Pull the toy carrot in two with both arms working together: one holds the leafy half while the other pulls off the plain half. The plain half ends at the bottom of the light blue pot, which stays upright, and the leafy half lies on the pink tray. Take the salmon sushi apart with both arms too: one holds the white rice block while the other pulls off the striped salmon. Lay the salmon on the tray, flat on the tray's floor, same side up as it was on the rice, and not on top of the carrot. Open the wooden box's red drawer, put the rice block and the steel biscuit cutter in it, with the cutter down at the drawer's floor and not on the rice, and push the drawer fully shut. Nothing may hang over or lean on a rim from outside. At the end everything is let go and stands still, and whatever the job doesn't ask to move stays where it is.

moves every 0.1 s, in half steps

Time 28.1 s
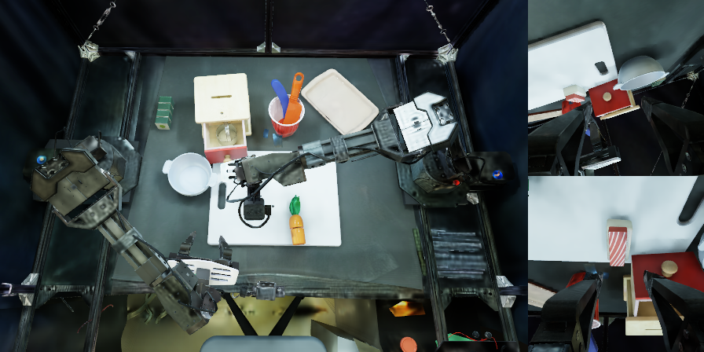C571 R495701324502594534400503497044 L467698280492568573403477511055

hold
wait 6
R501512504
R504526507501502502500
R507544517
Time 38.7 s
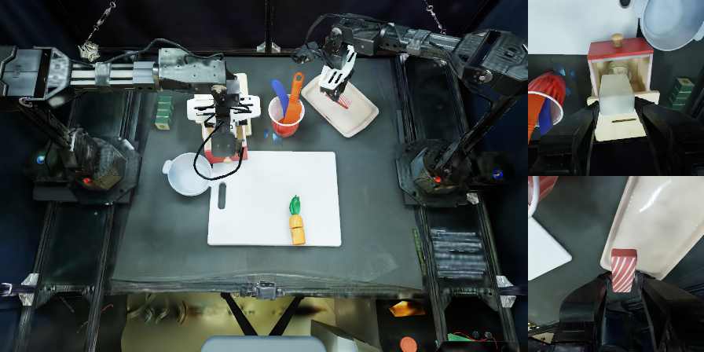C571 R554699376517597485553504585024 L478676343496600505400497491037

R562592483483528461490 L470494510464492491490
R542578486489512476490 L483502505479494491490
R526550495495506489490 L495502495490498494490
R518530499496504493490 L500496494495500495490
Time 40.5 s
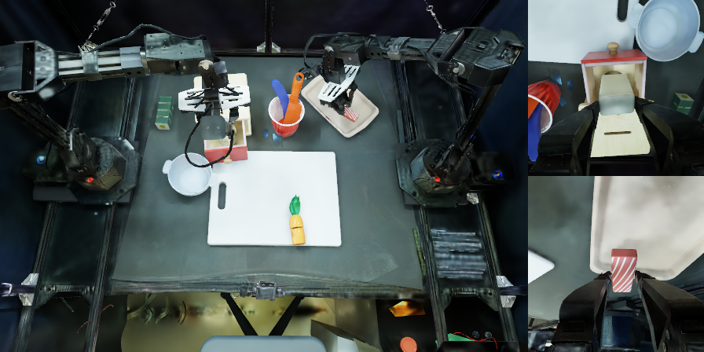C571 R561713375529592475561502579024 L475678344502600492401501488037

R490534540495502505490 L499544504
R488536532498502507490 L500548500
R489532520 L499550498
R488522510 L498550494
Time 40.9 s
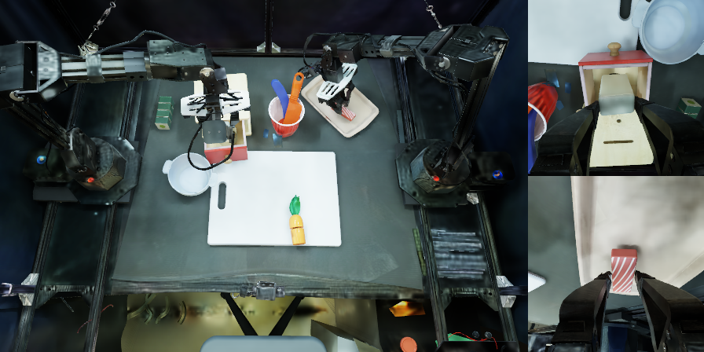C571 R561719379527592473562504578024 L475685345503600491401502487037

R491516505 L500550492
R493508504 L500550492
R496504501 L500552494
R496500501 L500550494
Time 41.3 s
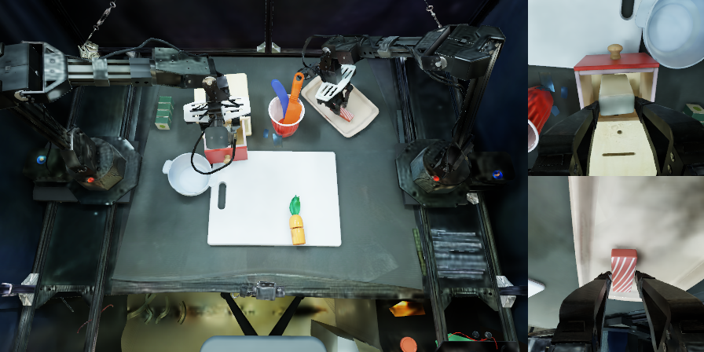C571 R560721379527593474562504578024 L475692345503600491401502486037

R496498501 L500550492
R496498501 L500550492
R496498501 L498550492
L496556495
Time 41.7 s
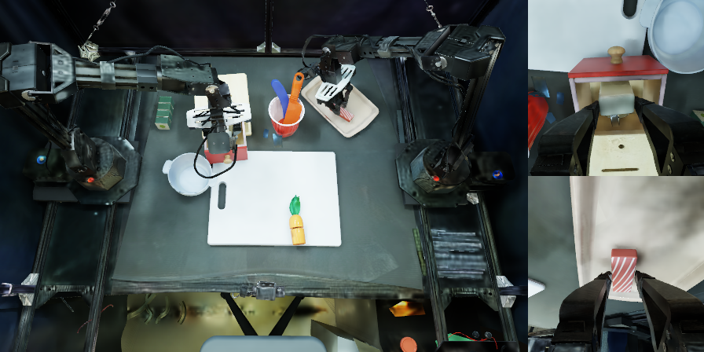C571 R560721379527593474562505578024 L475698345503600491401502486037

L498558499
L498548501
L496538501
L496524499
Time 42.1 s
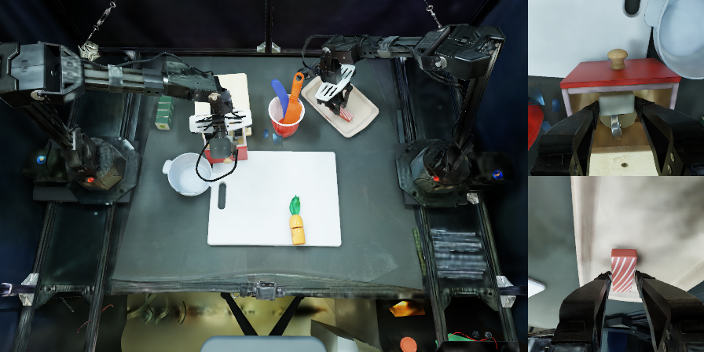C571 R560721379526593474562505579024 L475704345503600491401502487037

L496518499
L496512499
L496512499
L496512499
L496512499
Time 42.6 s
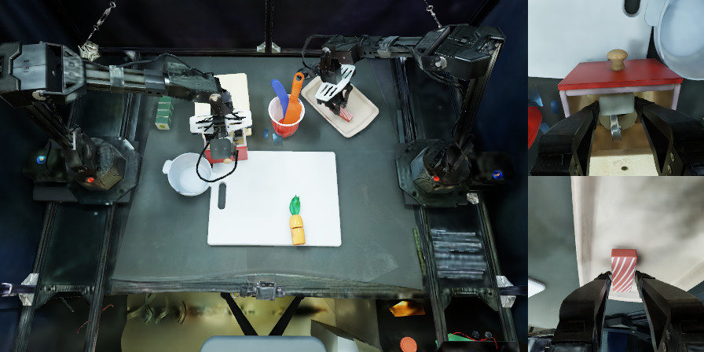C571 R560721379526593474562505579024 L475705345502600491401501487037

L496510499
L498504499
L498502501
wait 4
R500500500500500500517 L500498500500500500514
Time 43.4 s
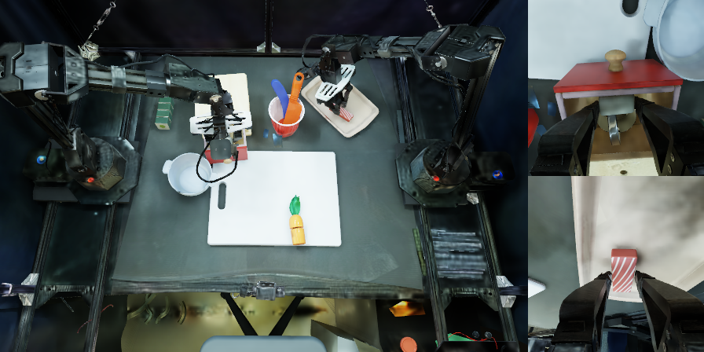C571 R560721379526593474562505579025 L475706345501600491401500487037

R500500500500498500517 L500498500500502500512
R500500500500500500514 L500498500500500500509
hold
hold
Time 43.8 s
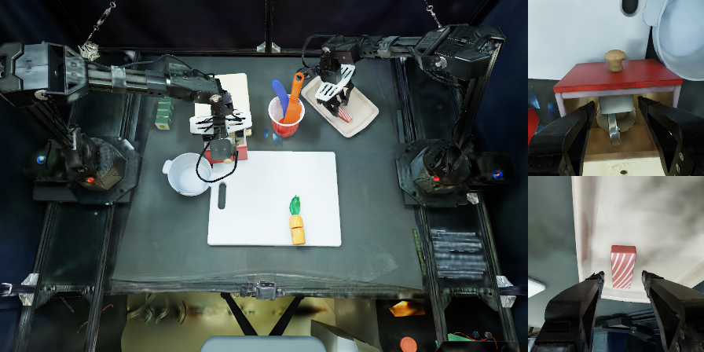C571 R560721379526593474562505579040 L475706345501600491401500488048

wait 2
R498490501 L502494499
R497482503 L502490499
R495456505 L502476501
R491434507 L505460503
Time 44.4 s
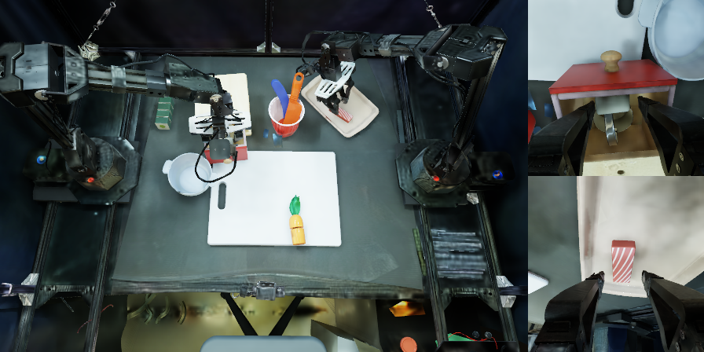C571 R559717380527593473561505579040 L474705345499600490401498488048

R486414510503496503500 L507442504
R484404511504494505500 L508432506
R475388492509474516518 L510426506
R464376475512454528518 L508426506
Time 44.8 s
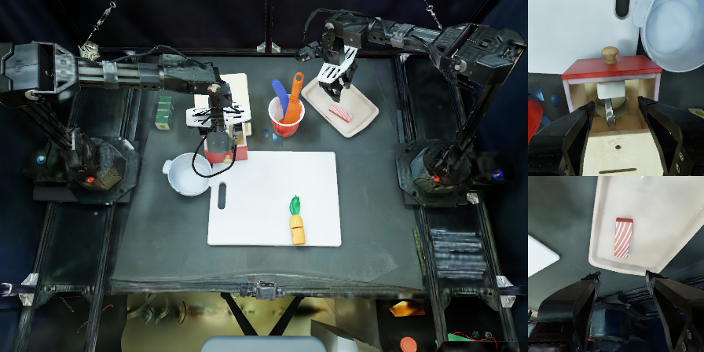C571 R556700381523595478554507584052 L474696345499599490401498488048

R453396442510432528511 L508434490506502498500
R450426416507418525500 L507444473511506501500
R451464397502414516500 L506466446520508505500
R458492387498412509500 L506484430527510507500
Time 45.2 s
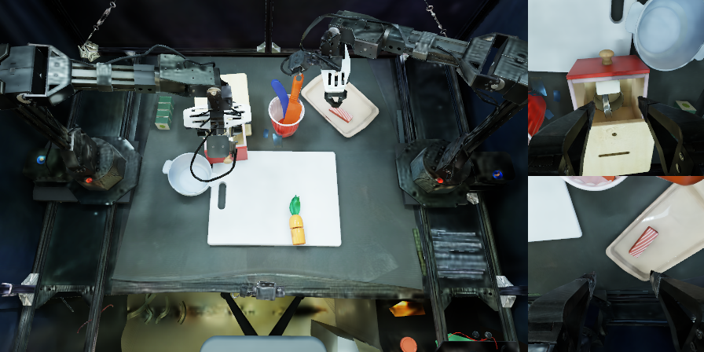C571 R548687367515598491506509599058 L473690340494600498401494488048

R463516380496412501500 L506498430535508505500
R465526379496412499500 L506506440540506503500
R468536376493414498500 L508512454545500498500
R470540377493414498500 L510512460547498491500
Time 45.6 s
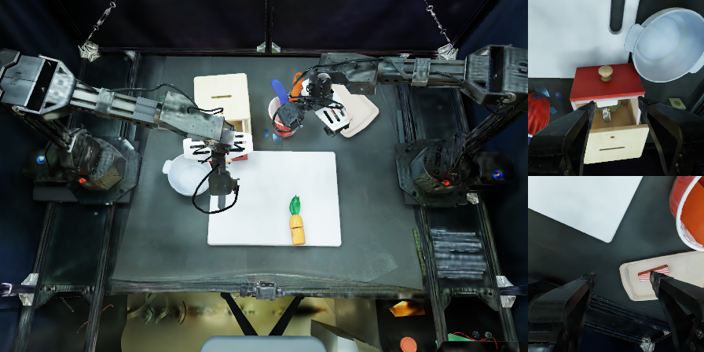C571 R542689350517599496459511590058 L474691330493598518401495487048

R474544374495416497500 L513510465544500486500
R475548372495416497500 L514508467541502483500
R474550368496416499500 L512504476529502486500
R473548371496418501500 L509504481522504488500
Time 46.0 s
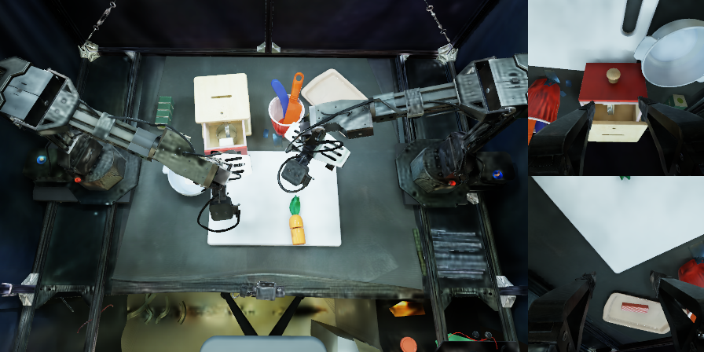C571 R535696325515599502415512551058 L476692324501591542401508485048

R470544367498420507500 L508502492512504492500
R465538365497422511500 L505502496505504496500
R456528363495428518500
R449520367494432522500
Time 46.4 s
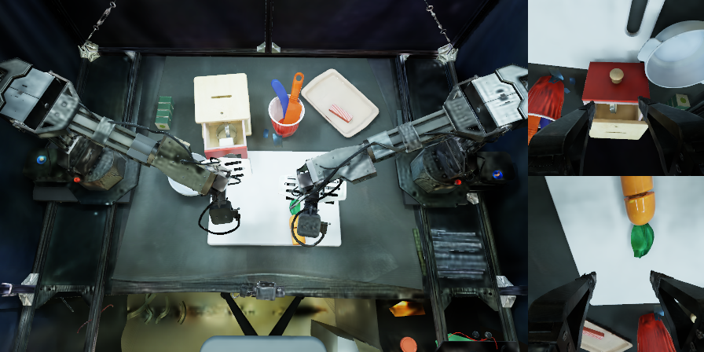C571 R529702303505600504400505507058 L476692323504590544402511486048

R458522402495452520500
R469524434495470514500
R485518467498488507500
R494510485
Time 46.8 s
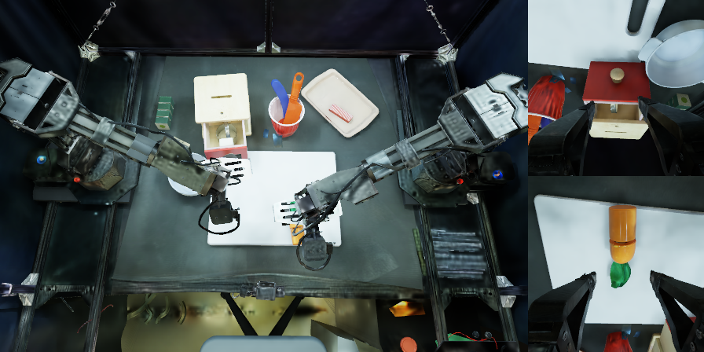C571 R524704293496600502401497490058 L477692323504589545401511487048

R499506490
R501506489
R502506491
R502506493
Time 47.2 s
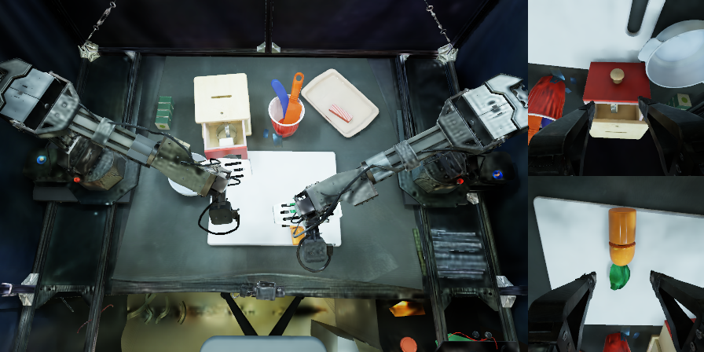C571 R524705292496600502401497489058 L477692323504589545401511487048

R501502496
hold
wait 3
R499514502 L497508513
R497528505 L498516523
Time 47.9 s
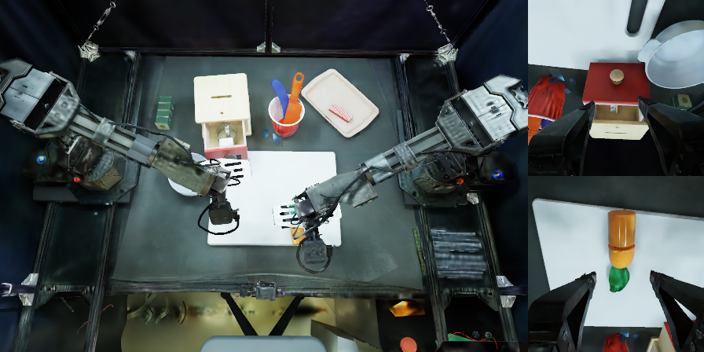C571 R523706291496600502401496488058 L476693324504589545401511488048

R495548505 L498526538
R499564511499504498500 L499532550502496499500
R501568512 L500532546
R501562512 L500534537
